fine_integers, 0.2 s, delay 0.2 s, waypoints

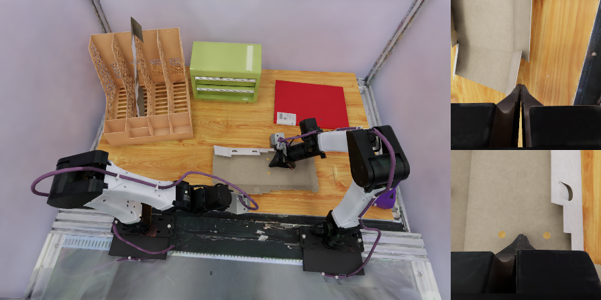R 257 -119 21, -6 83 -55, 100 8 1, 0. L 125 62 46, 52 -47 -71, -83 -9 -54, 0. Camera -197 22 895, 50 3 -87, 7 -100 0
25707,-11940,2118,-15480,-16786,-8432,0,12538,6220,4569,-19599,20796,-11670,0

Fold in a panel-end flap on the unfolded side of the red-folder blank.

25320,-12258,1447,-15710,-16831,-8091,0,15499,5448,6756,-19507,21338,-11552,0
